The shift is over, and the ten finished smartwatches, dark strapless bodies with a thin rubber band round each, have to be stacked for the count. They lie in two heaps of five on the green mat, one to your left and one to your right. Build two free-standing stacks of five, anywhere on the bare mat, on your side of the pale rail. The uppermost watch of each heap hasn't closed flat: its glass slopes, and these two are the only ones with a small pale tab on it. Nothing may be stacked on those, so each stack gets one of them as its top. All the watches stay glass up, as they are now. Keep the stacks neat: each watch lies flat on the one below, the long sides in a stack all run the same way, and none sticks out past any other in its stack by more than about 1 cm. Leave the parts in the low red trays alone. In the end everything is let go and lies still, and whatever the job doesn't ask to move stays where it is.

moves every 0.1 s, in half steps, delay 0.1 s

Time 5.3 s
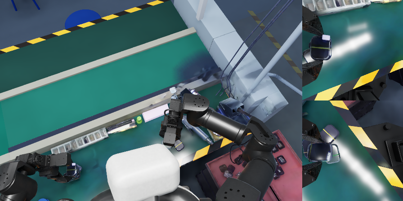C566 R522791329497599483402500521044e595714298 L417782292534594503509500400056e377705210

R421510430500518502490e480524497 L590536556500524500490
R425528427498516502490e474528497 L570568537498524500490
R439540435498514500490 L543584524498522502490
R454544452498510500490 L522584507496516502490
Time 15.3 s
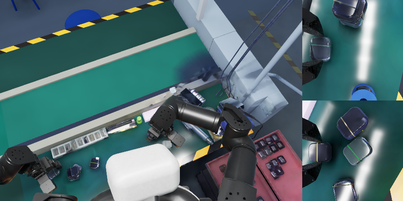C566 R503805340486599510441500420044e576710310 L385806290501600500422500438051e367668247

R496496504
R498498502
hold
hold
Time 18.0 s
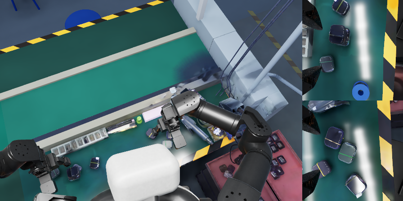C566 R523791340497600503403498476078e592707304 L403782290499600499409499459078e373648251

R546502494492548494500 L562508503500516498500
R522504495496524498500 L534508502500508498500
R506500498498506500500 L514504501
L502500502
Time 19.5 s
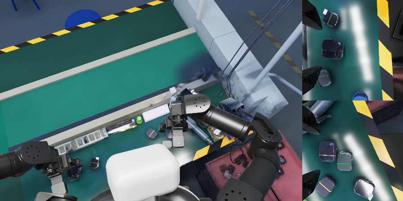C566 R528794340499600501400499497078e597709300 L411787290500600500406500465078e370657252

R502546492 L500560500
R502536494 L500548498
R502528494 L500536498
R500516496500500500463 L500518500500500500462
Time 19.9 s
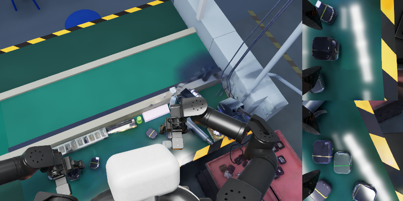C566 R528801340499600500400499497078e596711300 L411797290500600500407500463078e368667252

R500508494500500500463 L500506502500500500462
R500504494500500500470 L498500502500500500469
R502502496500500500486 L496500502500500500486
R502502496500500500486 L496500502500500500488
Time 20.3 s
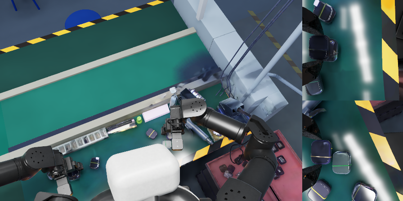C566 R528802339499600501400499496056e596711300 L411798290500600500407500463053e367670251

R502502496500500500486 L496500502500500500488
L498500500500500500488
hold
hold
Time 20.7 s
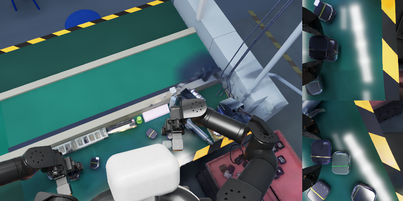C566 R528802339499600501400499496056e596711299 L411798290500600500407500463053e367668252

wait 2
R498488500 L496488500
R494474500 L494476500
R474462507500512500490 L472468501500494502490
R459456512500524500490 L452466498500488500490
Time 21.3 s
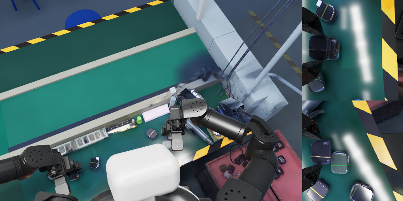C566 R528798339501600500400501501056e595712300 L409794290501600500408501461053e369663252

R432464509502544502490 L422480496500480502490
R417472510502560502490 L402496494500472504490
R410494500500558504490 L406516492500470502490
R414508502500558502490 L418528494500472502490
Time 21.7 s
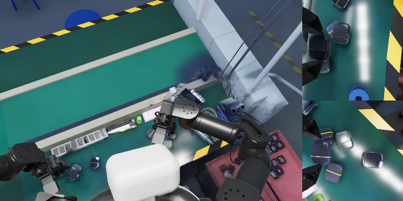C566 R513793342500600502408500539056e588716301 L393793289501600500416501446053e371655251

R434524497498542502490 L442536493498480502490
R450532498500524502490 L464540494498488500490
R478530503500512500490 L486536495
R486524497e488496509 L496528500
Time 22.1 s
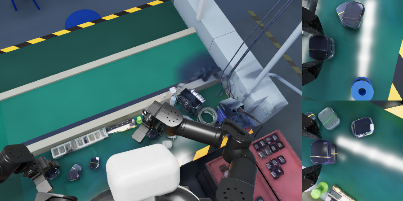C566 R504799342500600501419499558056e579722302 L384800289500600500422500438053e369658250

R496514500e498490510 L502514500
L502504500
R500496504
R498496504
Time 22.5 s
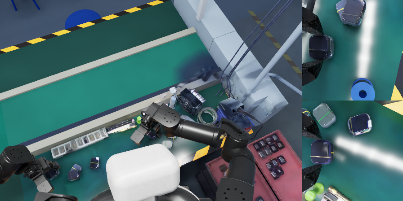C566 R503801342500600501419500558056e578722302 L384801289500600500422500438053e368661250

R498496504
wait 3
R500502500 L500504500
R500504500 L500508500
R500504500 L500506500
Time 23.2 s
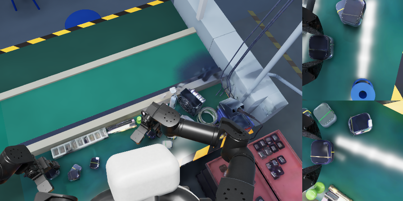C566 R503801342500600501419499559056e578722302 L384802289500600500422500438053e368662250

L500504500
R500504498500500500524 L500502500500500500526
R500502498500500500524 L500500500500500500526
R500502498500500500520e502494504 L500500500500500500522
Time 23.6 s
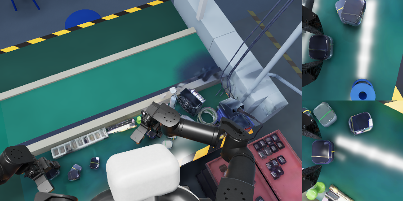C566 R503801342500600501419499559071e578722303 L384802289500600500422500438069e368662250

R500502498500500500508 L500500500500500500509
hold
hold
hold
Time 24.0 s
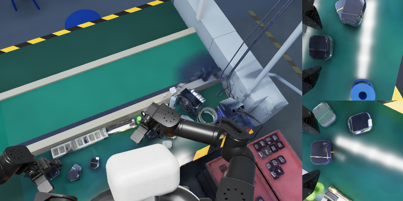C566 R503801342500600501419499559078e579721303 L384802289500600500422500438078e368661250

hold
R500486500 L500484500
R500470500 L500470500
R522468501500490500500 L526462499500508500500
R546472500500482500500 L552462494500516500500
R574482499500468500500 L580466494500524500500
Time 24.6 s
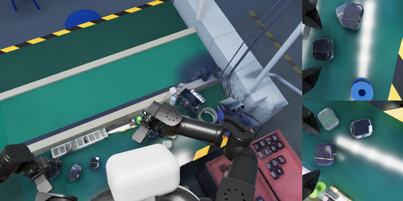C566 R508796341500600500415500553078e584717303 L389796288500600499419500442078e370657251

R582488498500456500500e572450491 L590472494502530500500
R584496502500458500500e560452491 L590480498502530498500
R574500501500462500500 L578486496500526498500
R558508501500472498500 L562496497500520498500
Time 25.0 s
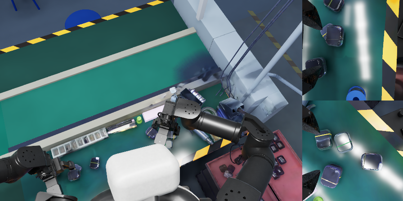C566 R523795340499600500403499524078e595710301 L405792287499600500409499459078e370656252

R544512500500478498500 L550504496500516498500
R522510499500488500500 L530504497500508498500
R510504502 L514500499
hold
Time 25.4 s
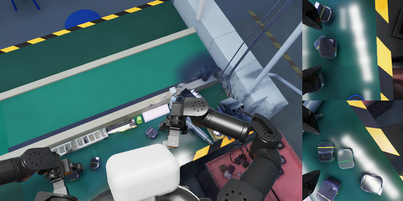C566 R528796340499600500401499514078e598708300 L411792287500600500406500465078e369661252

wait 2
R500518500 L502518500
R500534500500498500500 L502534500
R500544496 L502542498
R500544496 L502542500500502498500
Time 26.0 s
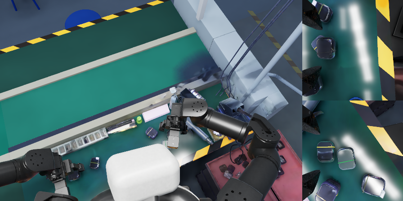C566 R528801341499600501401499514078e597709300 L411797287500600500406500466078e368666251

R500534496 L502534500
R500526496 L500526500
R500514496500500500462 L500512500500498500462
R500506496500500500462 L498504500500498500462
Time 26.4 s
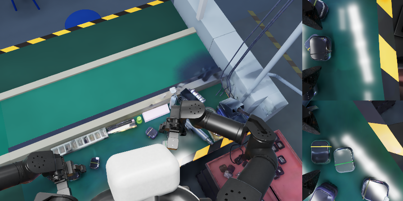C566 R528806341499600501401499513072e596711300 L411802287501600500406501466073e367673249

R500502496500500500470 L498502500500500500468
R500502498500500500486 L500502500500500500485
R500502498498500500486 L500500500500500500485
R500502498498500500486 L498500500500500500485
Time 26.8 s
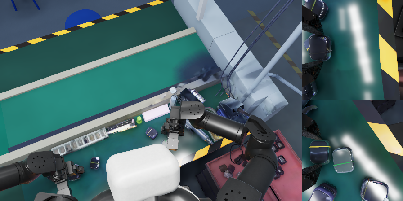C566 R528806341499600500401499513056e596711300 L411802287501600500406501466056e366674249

hold
hold
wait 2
R496488502 L498488500
R492476506 L494476502
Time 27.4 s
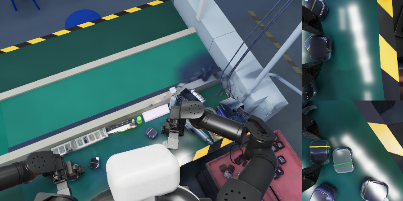C566 R529806340500600500401500514056e595711300 L411802287501600500406501466056e367671250

R473454513502508500490 L478460503500494500490
R459438516502518500490 L460452502500488502490
R431428511502534502490 L428456505500478504490
R418426508502548502490 L412462506500470502490
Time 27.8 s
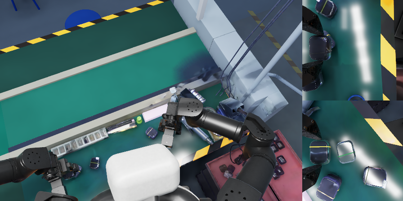C566 R522796343502600500404502529056e592711302 L405794288502600500410502457056e370659252

R406448496502544504490 L404480508500468504490
R408472492502540504490 L410496506500470504490
R434508491500528502490 L434516503500480502490
R454532494500516502490 L450526502500490502490
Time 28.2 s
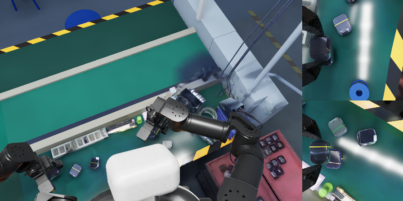C566 R505790342500600501417499555056e583715305 L387792290500600501420500440056e371652251

R484538499498508500490 L478530499
R492528498 L492526498
R500512502e500492506 L502514498
Re502490506 L502506500
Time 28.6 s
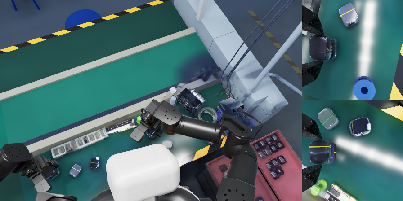C566 R503796341500600499419500558056e579718305 L384796289500600500421500439056e370655251

R502496506
R502496506
R500498504
hold
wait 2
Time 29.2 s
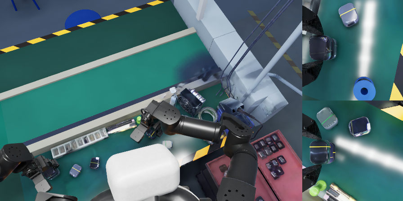C566 R503796342500600500418500558056e579717305 L384797290500600500421500439056e370656251

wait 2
R500502500 L500502498
R500504498 L500506498
R500504498 L500506500
R500504498
R500504498500500500524 L500500502500500500523
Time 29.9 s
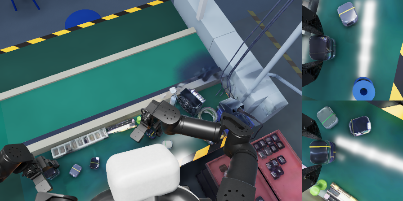C566 R503796342500600500419500558056e579717305 L384798289500600500421500439056e370657251

R500504496500500500524 L500500500500500500523
R500504496500500500519 L500500500500500500520
R500502498500500500508 L500500500500500500509
hold
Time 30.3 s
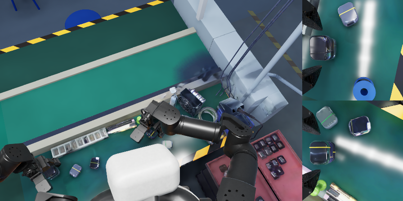C566 R503797342500600500419500558078e579717305 L384798289500600500421500439078e370657251

hold
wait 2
R502484498 L500484500
R502468498 L500470500
R517466489500488500500e528470507 L522464505498490496500
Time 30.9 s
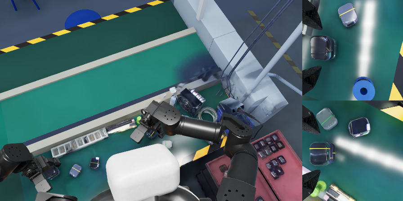C566 R503794341500600500419500558078e582716305 L384795290500600500421500439078e370655251

R533472479502476500500e548464500 L544468506496482494500
R558486467502458500500 L569488513494470490500
R564494457500446500500 L585504520493462486500
R568508459500446498500 L589516518491462486500
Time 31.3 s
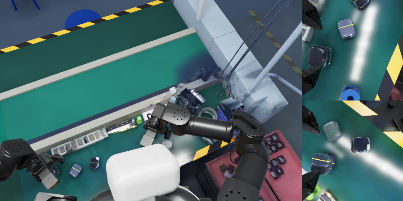C566 R513791334499600500405499533078e591710304 L396792291507600496436501423078e370657250

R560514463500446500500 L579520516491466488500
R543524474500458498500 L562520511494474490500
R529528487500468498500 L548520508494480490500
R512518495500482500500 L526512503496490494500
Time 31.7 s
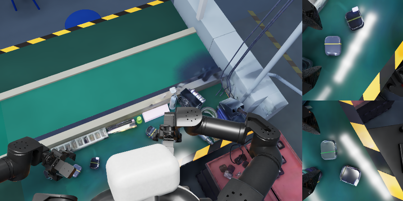C566 R521796327499600500400499500078e598706301 L408796293515599492453500412078e367668247

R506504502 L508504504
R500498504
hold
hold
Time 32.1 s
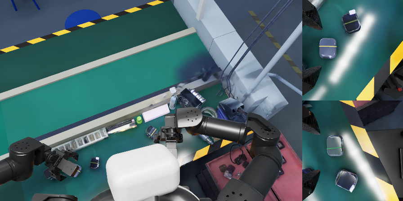C566 R522796327500600500400500499078e598706301 L409797293516598492454500411078e366671247

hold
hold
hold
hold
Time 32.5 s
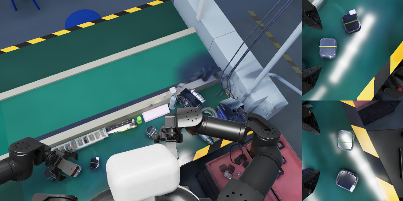C566 R522796328500600500400500498078e598706301 L409797293516598492454500411078e366672246

R517498481482504501500 L502512500
R534494463466508500500 L504524498
R544506464458514500500 L508534496
R540520458454514500500 L508536496
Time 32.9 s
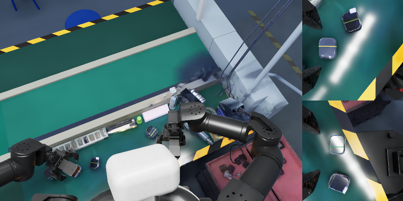C566 R527796321498598479400498503078e598706301 L409801293515598492454500411078e366677245

R528542463470510499500 L508532496
R511556470488504497500 L508526496
R501546474 L508520498
R499534482 L506516498
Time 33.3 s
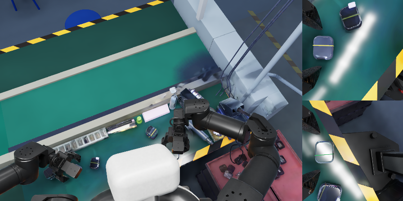C566 R530805315498594466400500507078e597708301 L410806293516598492454500411078e366685241

R500518492500500500462 L504508500500500500462
R500506494498500500462 L502502500500500500462
R500500496498500502470 L502500500500500500468
R500502498500500500486e502508494 L502500500500500500486
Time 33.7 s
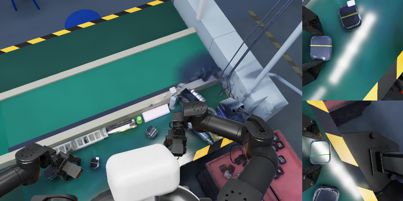C566 R530807314497594466400500507056e596710300 L411807293516598492454500411056e366688240

R500502498500500500486 L502500500500500500486
R498500498500502500485 L502500500500500500486
hold
hold
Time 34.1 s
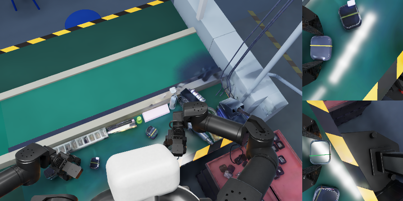C566 R530807314497594466400500507056e596711300 L411807293515598492454500411056e366688240

hold
hold
hold
R498488504 L500488500
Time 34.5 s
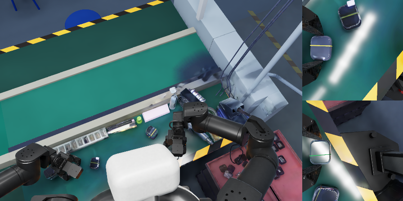C566 R530807314497594466400500507056e596710300 L411807293516598492454500411056e366686241

R496476510 L498476500
R481458527500506502490 L486456497500506500490
R470448541502512500490 L478444495500510502490
R449436558504528500490 L454432492500524504490
